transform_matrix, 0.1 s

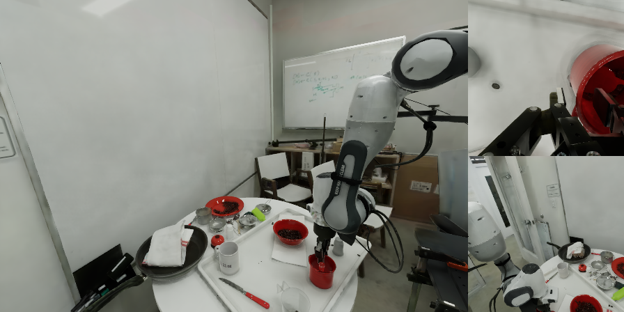R 463 -102 69, 0 0 -100, 14 99 0, 32. Camera 392 565 649, 54 -80 -25, -84 -55 -6
matrix: -0.990 0.141 0.000 0.463 0.141 0.990 -0.001 -0.102 -0.001 -0.001 -1.000 0.069; gripper: 0.032

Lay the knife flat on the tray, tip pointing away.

matrix: -0.990 0.141 0.000 0.463 0.141 0.990 0.000 -0.101 0.000 0.000 -1.000 0.070
